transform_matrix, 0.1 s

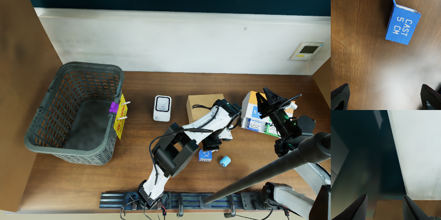R 358 -203 330, 90 39 18, 9 24 -97, 38. L 220 15 150, -1 14 -99, -98 -21 -2, 75. Camera -119 211 940, 54 -3 -84, 0 -100 4
right matrix: 0.419 0.088 0.904 0.358 -0.890 0.235 0.390 -0.203 -0.178 -0.968 0.177 0.330; gripper: 0.038
left matrix: 0.211 -0.977 -0.009 0.220 -0.968 -0.210 0.138 0.015 -0.137 -0.020 -0.990 0.150; gripper: 0.075

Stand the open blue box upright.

right matrix: 0.418 0.087 0.904 0.358 -0.891 0.235 0.389 -0.203 -0.178 -0.968 0.176 0.330
left matrix: 0.115 -0.993 0.016 0.219 -0.974 -0.110 0.199 -0.001 -0.195 -0.039 -0.980 0.127
